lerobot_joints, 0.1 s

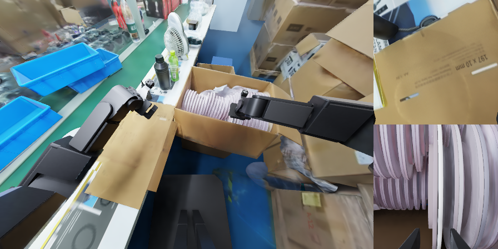R joints -54 42 84 -102 -103 -73 22, 558 -245 60, 39 -10 -92, -27 -96 -1, 24. L joints 21 -34 -27 110 23 -5 -82, 555 223 151, 55 -2 -84, -52 -79 -32, 99. Torso joints 40. Base. Camera 218 25 543, 50 0 -87, 0 -100 0
{"right_j1.pos": -54.2, "right_j2.pos": 41.7, "right_j3.pos": 83.7, "right_j4.pos": -101.8, "right_j5.pos": -103.2, "right_j6.pos": -72.6, "right_j7.pos": 22.0, "right_grip.pos": 24, "left_j1.pos": 21.0, "left_j2.pos": -33.7, "left_j3.pos": -26.6, "left_j4.pos": 109.8, "left_j5.pos": 23.5, "left_j6.pos": -5.2, "left_j7.pos": -81.9, "left_grip.pos": 99, "t1.pos": 40.0, "forward.pos": 0.0, "left.pos": 0.0, "turn_left.pos": 0.0}

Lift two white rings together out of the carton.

{"right_j1.pos": -53.7, "right_j2.pos": 41.4, "right_j3.pos": 83.6, "right_j4.pos": -100.8, "right_j5.pos": -103.2, "right_j6.pos": -72.2, "right_j7.pos": 21.6, "right_grip.pos": 23, "left_j1.pos": 21.0, "left_j2.pos": -33.7, "left_j3.pos": -26.6, "left_j4.pos": 109.8, "left_j5.pos": 23.5, "left_j6.pos": -5.2, "left_j7.pos": -81.9, "left_grip.pos": 99, "t1.pos": 40.0, "forward.pos": 0.0, "left.pos": 0.0, "turn_left.pos": 0.0}
